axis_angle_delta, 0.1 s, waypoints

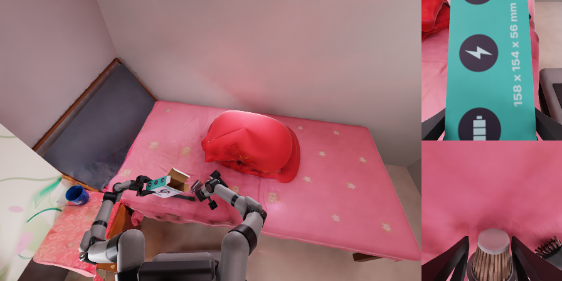R 453 -56 17, 25 15 -96, -56 83 -2, 42. L 453 225 144, 5 -93 -37, -100 -2 -7, 57. Camera -41 -69 1214, 62 -3 -79, -3 -100 2

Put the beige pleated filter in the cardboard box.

right position: 0.0 0.2 0.2; rotation: 0.97 -0.08 -0.22 0.7; gripper: 3.4
left position: 0.0 0.0 0.0; rotation: 0.19 -0.95 0.26 0.4; gripper: 5.2
